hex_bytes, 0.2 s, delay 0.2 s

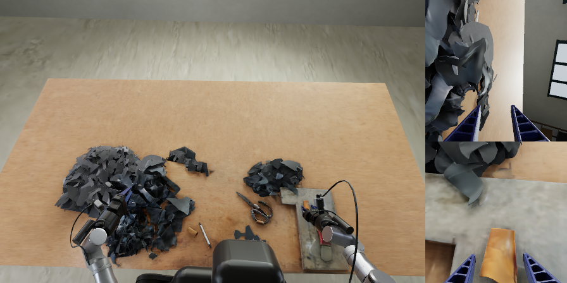R 493 1302 334, -12 71 70, 99 6 11, 50. L -405 1148 371, 20 41 89, 9 -91 40, 33. Camera 1333, 0 87 49, 100 0 0

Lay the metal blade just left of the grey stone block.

90480C69A7F87EE80D833800800800800800800ABF
